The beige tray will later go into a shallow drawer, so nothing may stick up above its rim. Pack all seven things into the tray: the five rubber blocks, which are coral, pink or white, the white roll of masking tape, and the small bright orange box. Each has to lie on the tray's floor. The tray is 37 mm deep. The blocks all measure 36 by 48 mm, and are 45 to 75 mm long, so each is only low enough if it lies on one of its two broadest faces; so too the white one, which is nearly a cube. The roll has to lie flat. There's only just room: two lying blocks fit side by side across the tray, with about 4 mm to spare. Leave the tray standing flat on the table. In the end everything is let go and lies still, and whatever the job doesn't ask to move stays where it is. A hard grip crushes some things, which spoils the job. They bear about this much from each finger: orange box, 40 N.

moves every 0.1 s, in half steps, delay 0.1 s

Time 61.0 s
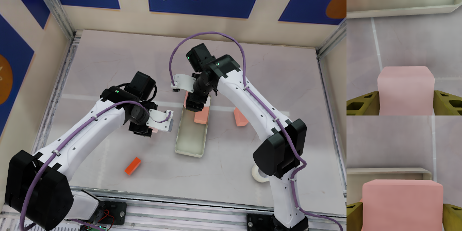C567 R521678344479596516520488597072 L485677317525596514481519404051

R501524494
R500522496
R498518496
R494514499
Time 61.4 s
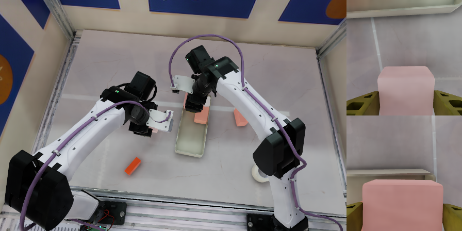C567 R521681345479596516520488597072 L485677317525596514481519404051

R496514496
R500514496
R502514498
R504514500
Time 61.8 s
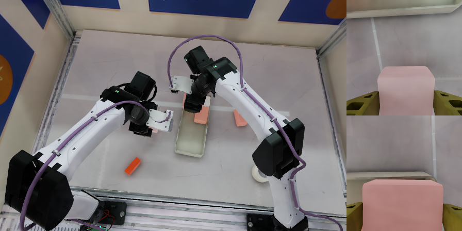C567 R520681344478596516520488597072 L485677317525596514481519404051

R504514500
R504514500
R502514500
R502514498
R502512498
R502508496
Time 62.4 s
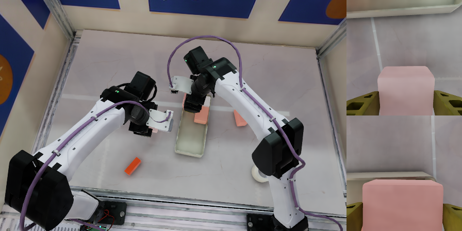C567 R520682345479596516520488597072 L485677317525596514481519404051

R502504496
R502504498
R502504498
R502510496
R504516496496500498490
R504518496
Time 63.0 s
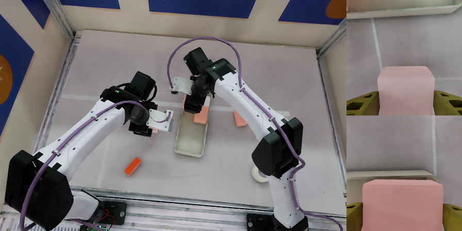C567 R520684344480597515520489597072 L485677317525596514481519404052

R500510502498500500490
R500506502
R500504502
R505508506503500510490
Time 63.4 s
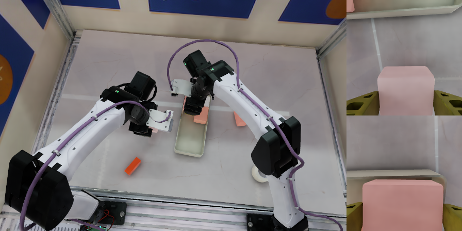C567 R521686344481597514520490597072 L485677317525596514481519404052

R509510509506498519490
R511502511508498523490
R505494512509496527490
R504484516511494529490
